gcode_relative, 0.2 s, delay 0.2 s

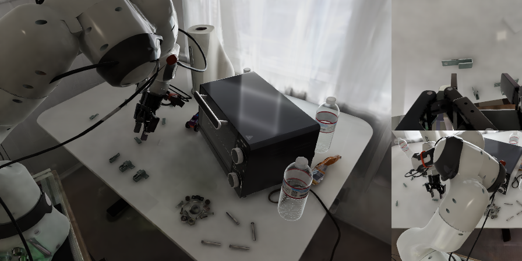R 359 241 43, -53 -9 -84, 6 -100 7, 61. Camera 190 -541 647, 35 70 -62, 86 -51 -9

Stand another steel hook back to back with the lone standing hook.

G91 G1 X0.0 Y-0.1 Z-4.5 A-0.3 B0.0 C0.2 S59.9
